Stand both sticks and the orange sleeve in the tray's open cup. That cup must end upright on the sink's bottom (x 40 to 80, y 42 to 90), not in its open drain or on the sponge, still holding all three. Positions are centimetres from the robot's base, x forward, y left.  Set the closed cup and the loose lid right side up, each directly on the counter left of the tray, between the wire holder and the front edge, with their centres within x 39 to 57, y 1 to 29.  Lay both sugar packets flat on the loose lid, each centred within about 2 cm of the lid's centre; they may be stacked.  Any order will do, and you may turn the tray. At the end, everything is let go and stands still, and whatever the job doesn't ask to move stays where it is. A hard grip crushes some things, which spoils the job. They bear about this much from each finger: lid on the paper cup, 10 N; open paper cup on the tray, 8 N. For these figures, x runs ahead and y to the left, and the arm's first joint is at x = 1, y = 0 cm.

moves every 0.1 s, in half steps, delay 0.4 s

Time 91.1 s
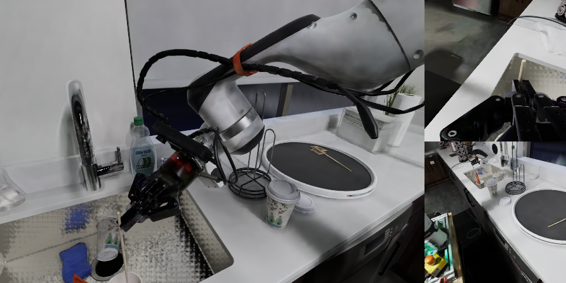C524 R462575315440538430421489561004e587488303

R480496514498508506497
R480498512498508506497
R486500512498506504497
R490504508
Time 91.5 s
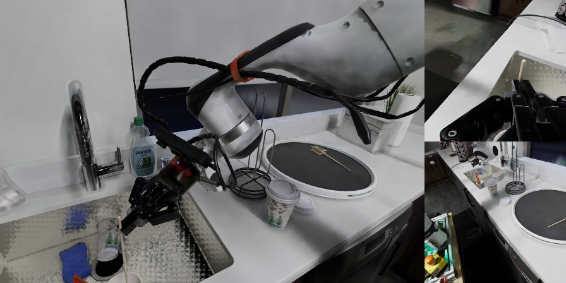C524 R462577315440537430421488561004e586490304

R494504506
R496502502
hold
hold
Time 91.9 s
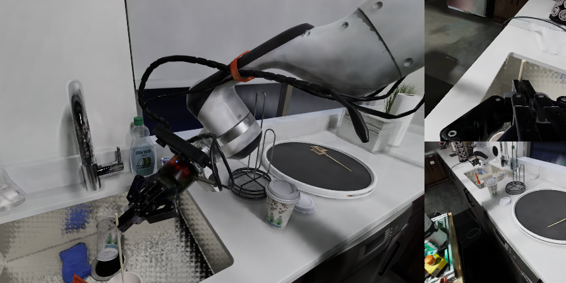C524 R460576317437536431423487563004e586490304

hold
hold
hold
hold
